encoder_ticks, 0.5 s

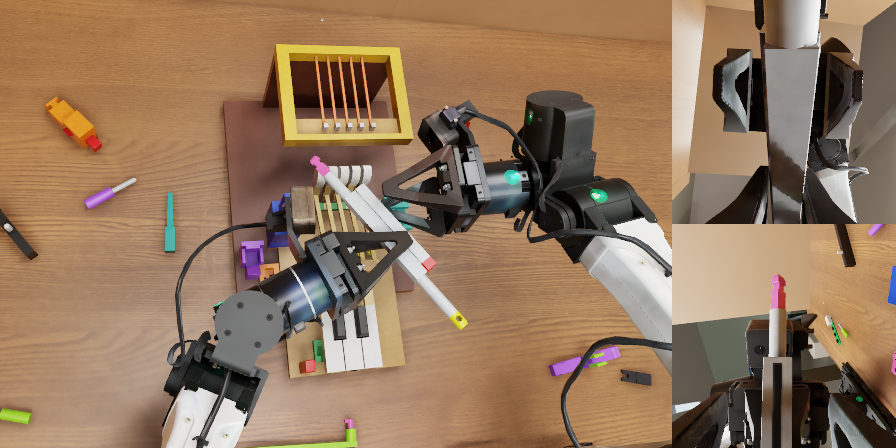R joints 13 98 75 -25 -77 48, 335 -4 281, -7 98 -17, -7 -17 -98, 57. L joints -24 76 26 58 40 -104, 284 -1 284, 43 -90 12, 9 17 98, 18. Camera 140 206 860, 27 -23 -93, -6 -97 23
2197,3158,2897,1764,1174,2596,57,1771,2908,2343,2708,2499,867,18

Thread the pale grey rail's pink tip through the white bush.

2227,3160,2869,1854,1174,2679,58,1771,2908,2343,2708,2499,867,0
